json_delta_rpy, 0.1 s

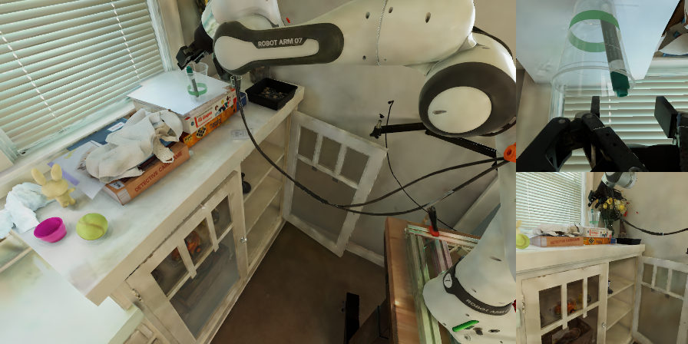R 846 -277 648, 72 -24 -65, 31 95 -1, 57. Camera 427 396 932, 21 -69 -69, -96 -29 0

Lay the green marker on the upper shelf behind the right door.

{"arm": {"grip": 0.64}}
